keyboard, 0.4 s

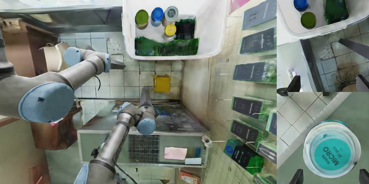R -369 850 -717, 0 100 -1, 71 0 -70, 88. L -228 506 401, 0 100 0, -26 0 -97, 87. Camera 1257, -5 98 -20, 100 6 0

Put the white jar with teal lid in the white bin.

R> d1 f13 w1
